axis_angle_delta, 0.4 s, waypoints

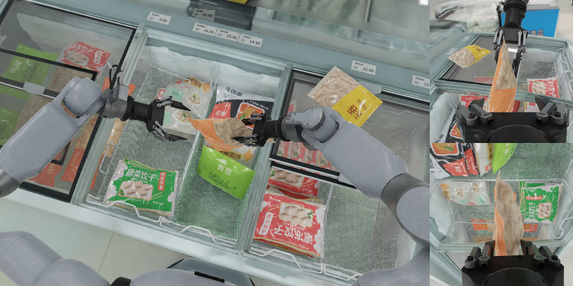R 527 33 223, 6 71 -70, -100 4 -5, 46. L 497 171 259, 18 -84 -51, -98 -18 -4, 89. Camera 101 -14 1254, 34 9 -94, 25 -97 0

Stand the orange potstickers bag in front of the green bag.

right position: -0.2 0.0 0.0; rotation: -0.34 -0.72 0.61 4.2; gripper: 0.5
left position: 2.9 -3.2 -3.4; rotation: 0.12 -0.39 -0.91 11.6; gripper: 9.0
